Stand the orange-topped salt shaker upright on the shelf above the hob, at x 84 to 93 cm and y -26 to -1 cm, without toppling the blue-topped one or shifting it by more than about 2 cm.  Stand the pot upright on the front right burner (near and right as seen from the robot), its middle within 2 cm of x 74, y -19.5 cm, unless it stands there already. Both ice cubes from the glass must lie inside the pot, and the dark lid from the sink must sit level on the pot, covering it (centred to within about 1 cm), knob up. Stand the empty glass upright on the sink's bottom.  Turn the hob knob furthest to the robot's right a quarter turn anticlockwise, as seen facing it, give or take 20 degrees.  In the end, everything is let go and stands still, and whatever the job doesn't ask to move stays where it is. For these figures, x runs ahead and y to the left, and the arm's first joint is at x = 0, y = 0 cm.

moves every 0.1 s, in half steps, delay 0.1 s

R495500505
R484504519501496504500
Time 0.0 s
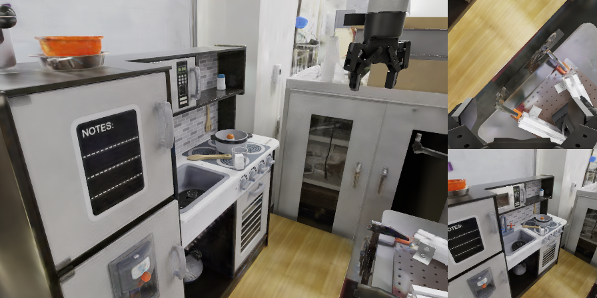C522 R587535419502600501597498523085

R464508541503492507500
R442514567505488513500
R418522597508482518500
R395530625511476523500
R375538649515472526500
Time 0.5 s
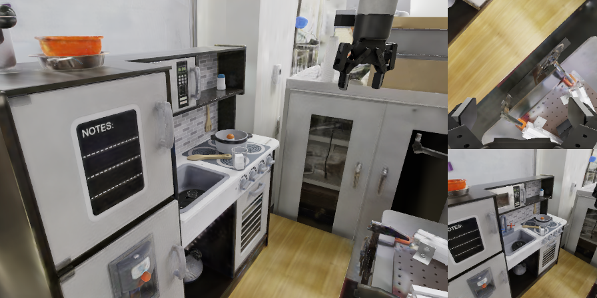C522 R579537428496600503596503529085

R359548668518466531500
R347558684519462533500
R341568697523458534500
R377556653519466527500
R376564657523464527500
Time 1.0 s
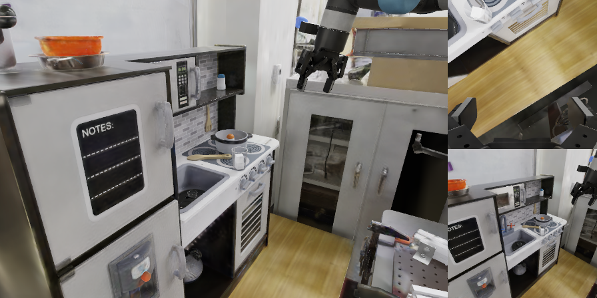C522 R557544454478597511587514547085

R375572659527462528500
R366586672530458529500
R361600678536454532500
R363608677538452531500
R372616667540452531500
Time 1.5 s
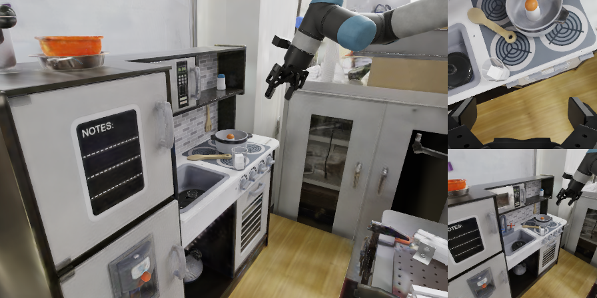C522 R537556479461590519572518567085

R383618653543454530500
R397618635543456526500
R411614618542458523500
R425608598538462521500
R439598581535466518500
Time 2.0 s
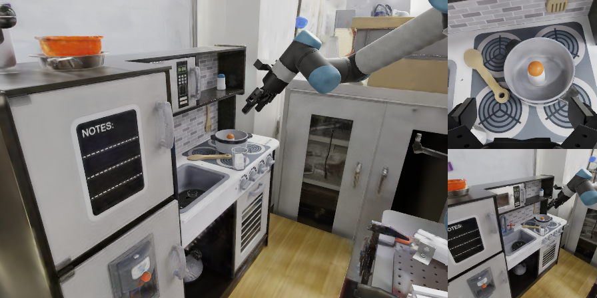C522 R521573500443578526552510585085

R451586563532472515500
R463570547526478512500
R475552531519484508500
R486536519511490505500
R494522511505494503500
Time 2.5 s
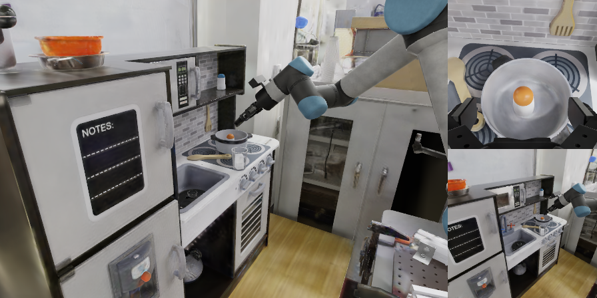C522 R514583508435570529541501591085

R497514505
R499510504
R502506502
R502506502
R502504500
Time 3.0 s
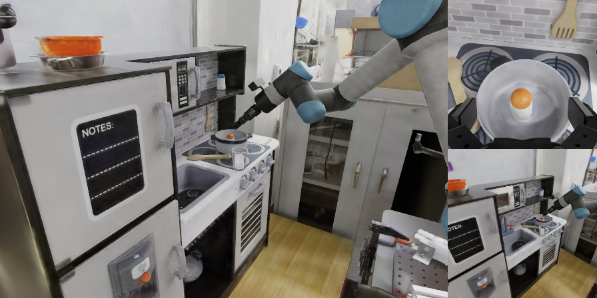C522 R514584509434569529540500592085

hold
hold
hold
hold
R494510501498500498461
R487520503499500496461
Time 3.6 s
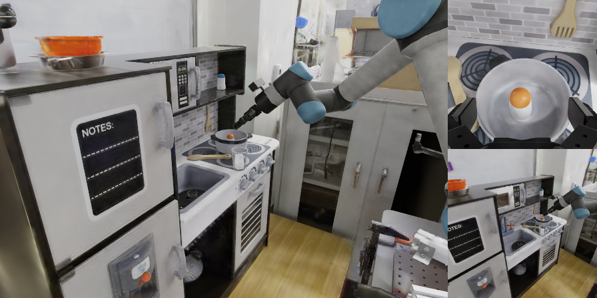C522 R514585509434569528540500592085

R483528504497500493461
R476534505498500491490
R474536505496500491474
R472538506496500491489
R472538506497500493500
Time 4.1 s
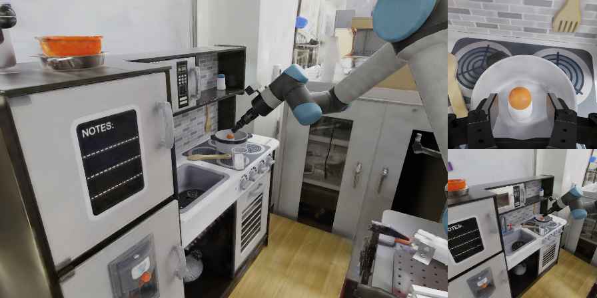C522 R511590510436572527540500592046

R472540506497500493500
R472540506
R474540507
R476538507
R478536506
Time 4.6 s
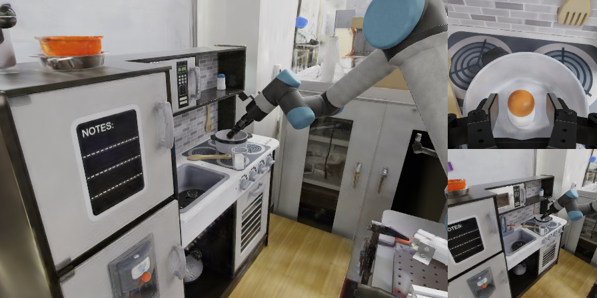C522 R508596511438574527540500592046

R483526504
R487518501
R492508500
R494504499
R496500499500500500460
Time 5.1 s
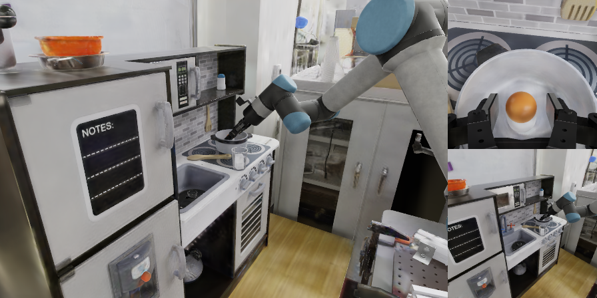C522 R506599512439574527540500592046

R496498499500500500460
R496498499500500500460
hold
R500498500500500500467
R500500498500500500472
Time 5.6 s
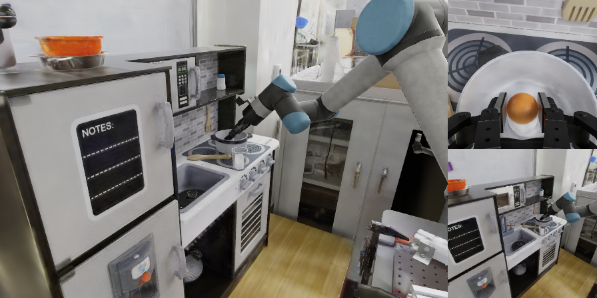C522 R506599512438574527540500592029

R502480498500500500472
R505458497500500500472
R507416495
R510376494
R508342493500504500490
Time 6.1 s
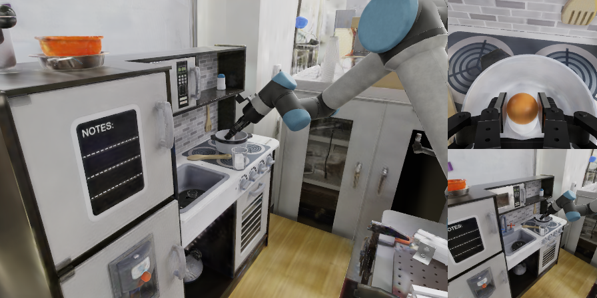C522 R506594511439575526540500592029

R508318493502506500490
R505352495502506500490
R502346492502510500490
R498340491502514500490
R494328489502518500490
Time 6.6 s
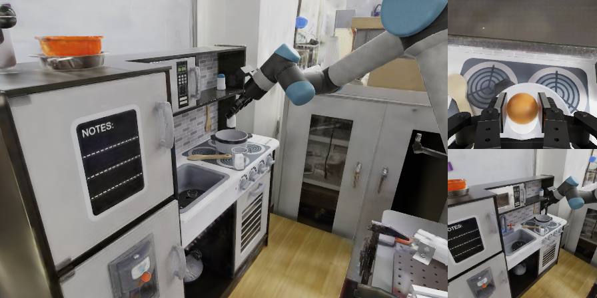C522 R506571510440575528543500590029

R494360490502516500490
R494354490502516500490
R494372490500514502490
R496380491500512502490
R497410493500510502490
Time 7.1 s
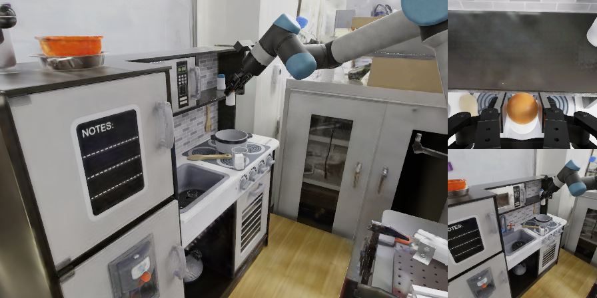C522 R505551509443575533550500586029

R499438496502506500490
R501460496
R500476498
R500482498
R500486498
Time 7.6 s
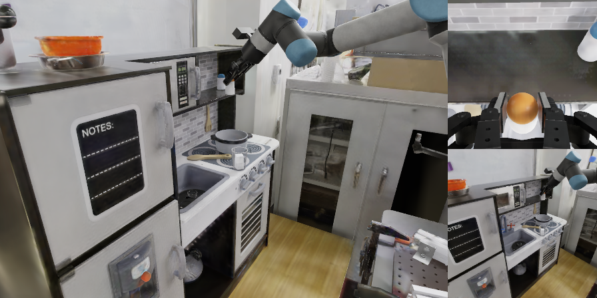C522 R505545508443575535552500585029

R502488498
R502492500
hold
hold
hold
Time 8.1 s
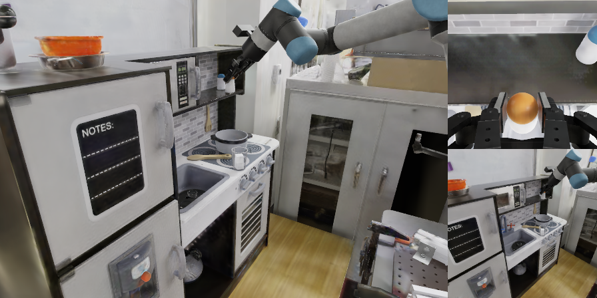C522 R505543508443574535553500585029

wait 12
R489504504
R479504510
R470504516
R463504519
R460506522
R458506522
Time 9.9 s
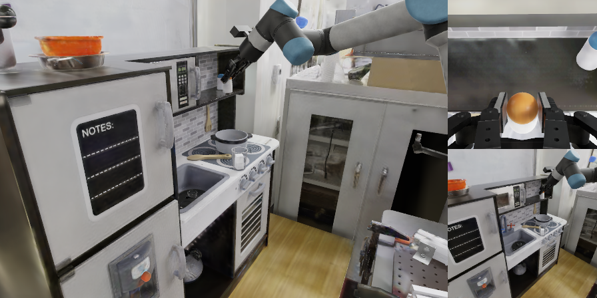C522 R502544511443574535553500585029

R458506524
R456506523
R456506523
R456506523
R459508520
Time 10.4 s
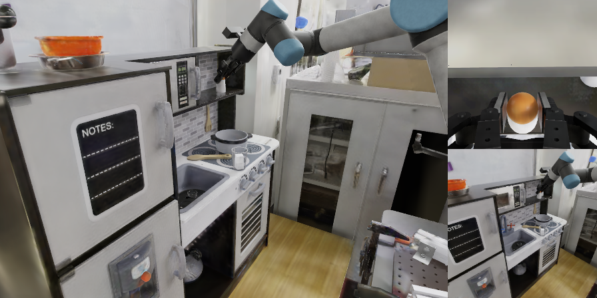C522 R496544515443574535553500585029

R463510519
R468516516
R473520512
R482518508
R487514503
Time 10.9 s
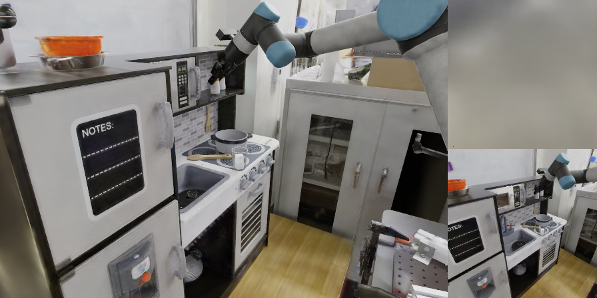C522 R491547517443574535552500585029

R492508500500500500518
R496502499500500500518
R497500497500500500518
R498500498500500500518
R508488492500500500515
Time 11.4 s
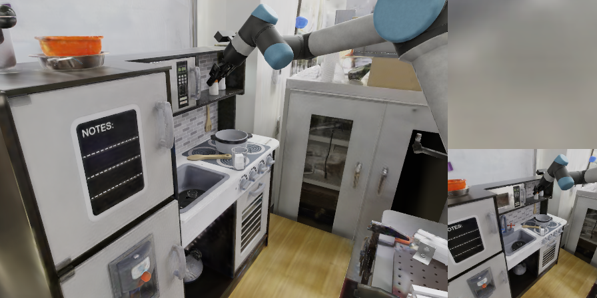C522 R490547518443574535552500585046

R519476488
R542458474
R564440461
R582428450
R594420445
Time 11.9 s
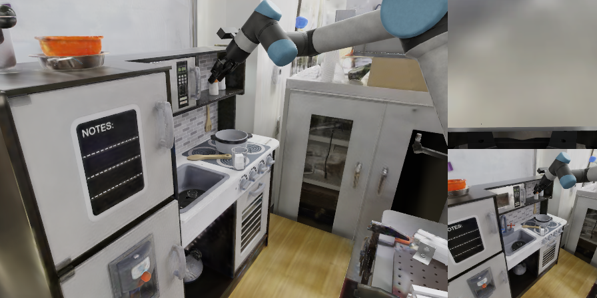C522 R495543514443574535553500585047

R587428447
R578436453
R554454467
R537470479
R523482487
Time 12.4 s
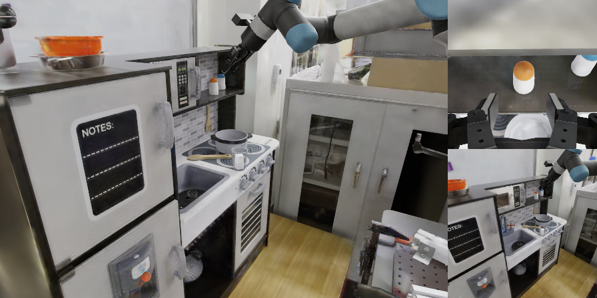C522 R505534508443574535553500585047

R514488493
R509492496
R507494497
R507494497
R504496499
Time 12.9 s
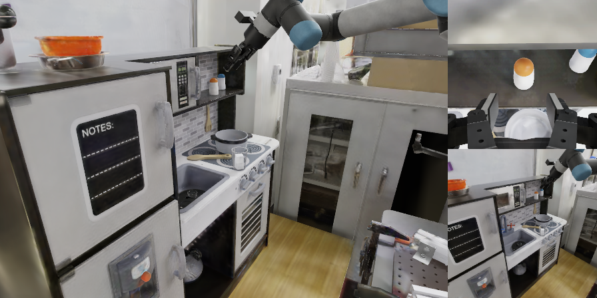C522 R506533507443574535553500585047

hold
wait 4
R494528501
R484594499497502497500
R474684488495502495500
R468772470493504492500
